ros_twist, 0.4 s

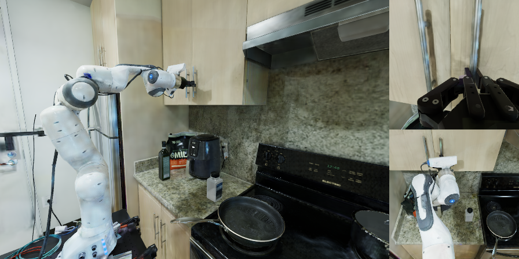R 623 123 718, 97 24 0, 24 -97 -1, 13. Camera -55 -735 576, 62 77 -15, 78 -63 1

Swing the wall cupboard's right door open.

twist: {linear: {x: -0.139, y: -0.044, z: 0.001}, angular: {x: 0.00, y: 0.00, z: 0.12}}
gripper: {position: 0.000}
